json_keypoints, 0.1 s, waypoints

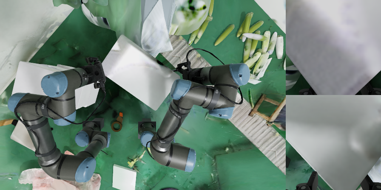R 464 -371 805, -3 56 -82, 98 16 8, 67. L 500 -14 807, 21 -30 -93, -96 -23 -14, 65. Camera 452 -213 1565, -10 0 -99, 1 -100 0
{"right": {"points": [467.4, -438.7, 903.7, 420.9, -378.0, 801.4, 507.0, -363.9, 808.0]}, "left": {"points": [474.5, 22.0, 919.1, 458.8, -23.7, 801.4, 540.5, -4.6, 813.6]}}

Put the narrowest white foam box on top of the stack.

{"right": {"points": [473.4, -428.0, 907.9, 431.6, -366.1, 806.0, 509.4, -353.3, 812.6]}, "left": {"points": [477.6, 28.1, 922.8, 466.7, -17.3, 806.0, 540.1, -1.5, 817.7]}}
